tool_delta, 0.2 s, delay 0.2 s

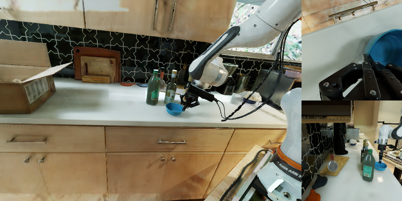R 250 401 744, -26 96 5, -94 -26 19, 3. Camera 445, 5 44 90, 99 -10 0

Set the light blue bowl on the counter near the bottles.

R498504503501500499497
